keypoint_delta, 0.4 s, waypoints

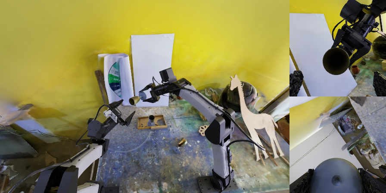R -20 514 485, -88 46 6, 36 76 -55, 59. L -101 500 392, 68 -24 69, 73 26 -63, 93. Camera 810, -1 73 68, 100 2 0

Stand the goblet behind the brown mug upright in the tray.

R501496498503504497498495505 L525488529503501496496499502
